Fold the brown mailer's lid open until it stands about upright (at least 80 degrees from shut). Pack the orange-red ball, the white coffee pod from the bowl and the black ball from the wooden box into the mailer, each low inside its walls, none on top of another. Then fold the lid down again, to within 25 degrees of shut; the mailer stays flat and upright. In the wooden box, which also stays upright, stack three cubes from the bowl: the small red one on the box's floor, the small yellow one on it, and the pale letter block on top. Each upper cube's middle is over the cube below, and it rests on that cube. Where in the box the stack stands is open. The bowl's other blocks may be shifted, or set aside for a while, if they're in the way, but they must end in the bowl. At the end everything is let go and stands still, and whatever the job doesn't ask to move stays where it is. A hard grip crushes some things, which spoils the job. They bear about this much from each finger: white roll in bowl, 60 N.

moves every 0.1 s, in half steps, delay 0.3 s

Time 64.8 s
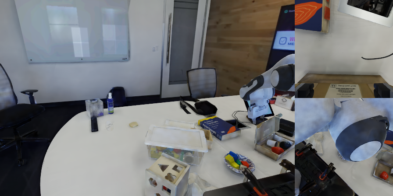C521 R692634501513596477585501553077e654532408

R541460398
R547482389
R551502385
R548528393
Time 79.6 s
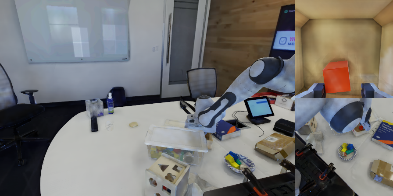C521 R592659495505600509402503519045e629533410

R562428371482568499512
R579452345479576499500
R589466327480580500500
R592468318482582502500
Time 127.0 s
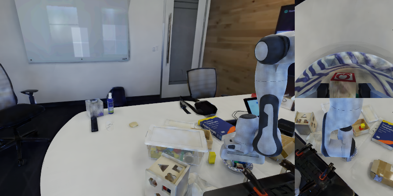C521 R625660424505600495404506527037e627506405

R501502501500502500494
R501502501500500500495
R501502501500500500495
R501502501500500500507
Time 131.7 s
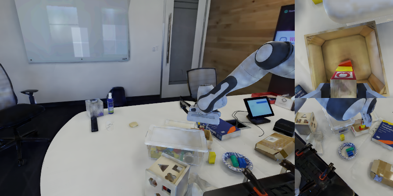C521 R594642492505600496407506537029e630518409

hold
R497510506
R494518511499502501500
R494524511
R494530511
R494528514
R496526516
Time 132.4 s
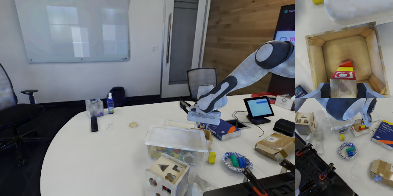C521 R594642491505600495407506537029e630518409

R495522517500502500517
R495520517500500500517
R495518517500500500511
R493516516
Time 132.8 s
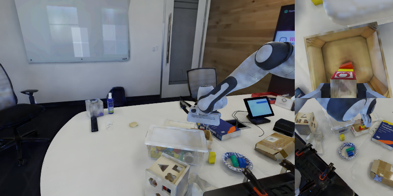C521 R594643491505600494408506538032e630519409

R493510516
R494502511
R497498509
R499494504
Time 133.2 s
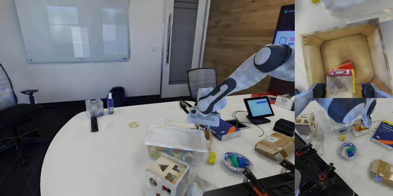C521 R594645492505600494408507538046e630522410

R504466490
R508438477
R511414463500522500524
R514396446500544503524
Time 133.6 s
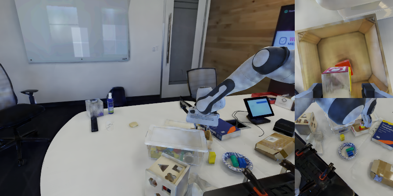C521 R593646493504600494408506538046e629523410

R519414412500566503512
R521438381501578501500
R528464348501584501500
R534478329503588500500
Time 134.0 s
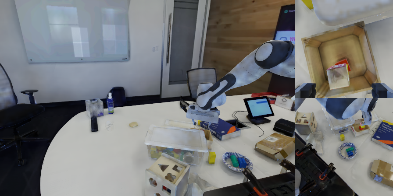C521 R592637493502600495412505548071e630516408

R539480320503590500500
R542476317504592499500
R534476320504592499500
R524478322504592499500
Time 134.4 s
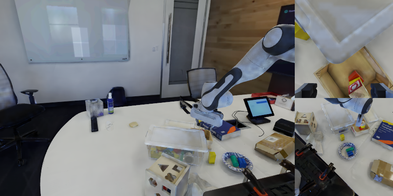C521 R593634477498600494438503578069e630503404

R508494337504588499500
R497510352504584499500
R496532393504560499500
R501548428504538499500
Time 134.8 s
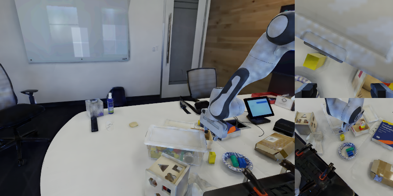C521 R595636458495600496472502596069e628494400

R512530456504522499500
R521512470504514499500
R524498479503512500500
R521490481503510500500
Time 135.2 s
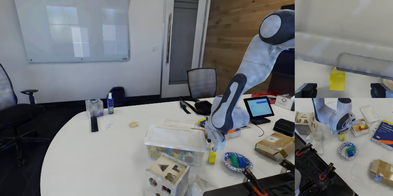C521 R591642442494600498503502600069e619492398

R515488481504510501500
R515488481504510501500
R515488481503510500500
R515488479503508500500
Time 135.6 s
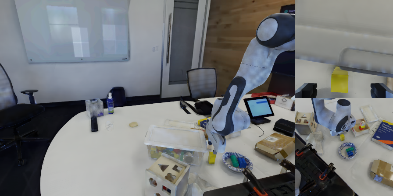C521 R592644441495600498504502600069e618494399

R514488480503506500500
R510488484
R504488490
R501490496
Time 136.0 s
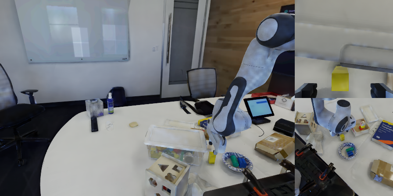C521 R593644440494600500507501600069e618494398

R500494500
hold
hold
R499504501
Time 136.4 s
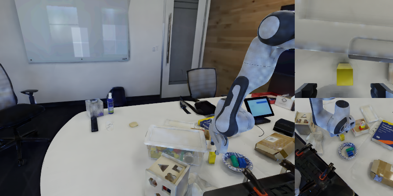C521 R594642438494600501509500600069e619492398

R499504501
R499504501
R500504500
R500504500
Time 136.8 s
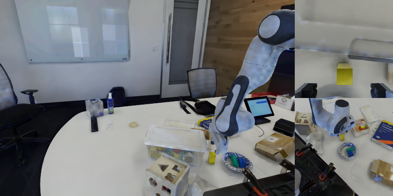C521 R594642438494600501509500600069e618492397

R500504500
R499504501
R499504501
R499504501
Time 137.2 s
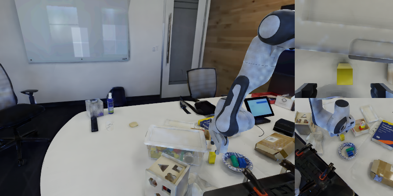C521 R594642438494600501508500600069e618492397

R499504501
R499504501
R499504501
R501512507499500507495
R504520513499500516495
R502530516499500516494
R500538520502500513494
R496544518502498510494
R486548514503496508500
R483548511504496507500
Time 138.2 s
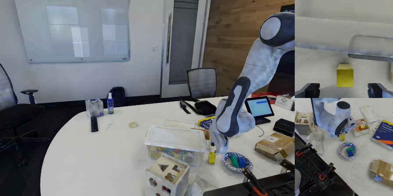C521 R595644438492600499510501600057e622494399

R486544511504496507500
R487536510504494507500
R490528510504494504500
R493516510504494504500
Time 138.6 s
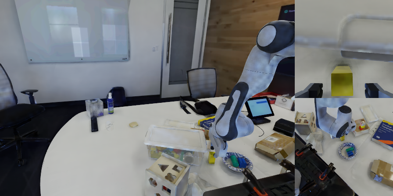C521 R594650439490599499511502599054e623500402

R494508509504494504500
R497504506504494504500
R497500503504494504500
R499500504504496504495
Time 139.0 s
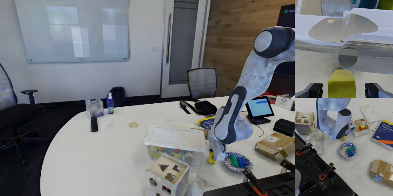C521 R594654439489599499511502599054e622504404

R499500504504496504495
R499500504504496504494
R499500504504496504494
R499498504504496504494
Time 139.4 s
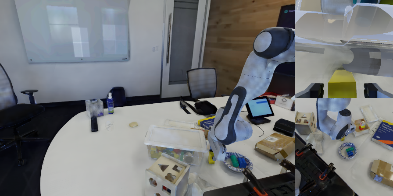C521 R594655439489599499511502599052e622504404

R499498504503496503494
R500498503503498503495
R501498501501498501494
R501500499501500501494
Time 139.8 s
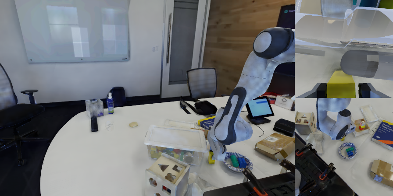C521 R593655439489599500510501600038e622505404

R501500499499502501494
R500500497499502501494
R500500497499502501495
R500500497500500500495
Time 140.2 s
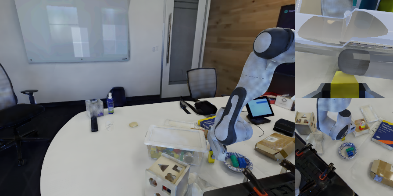C521 R593655440488599501508500600027e622505404

R501474490500500500507
R503446486
R514420483499502496500
R527396481498502490500
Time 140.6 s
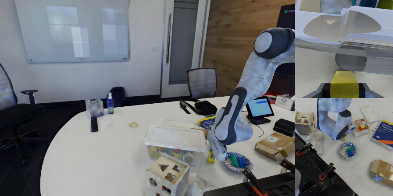C521 R594655440487599501508500600027e623504404

R566406467497504486500
R600426450496504482500
R634450432496506479500
R648466421497506477500
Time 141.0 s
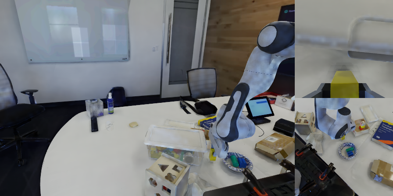C521 R595648438488599501509500600027e624499402

R621490434498504482500
R589506452500502486500
R539502474500498492500
R507494490503496494500
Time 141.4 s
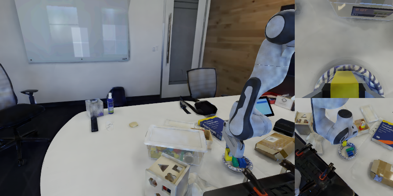C521 R614643430497600499513501599027e626491398

R494492500501496496500
R493490501501496496500
R497492503
R500492503
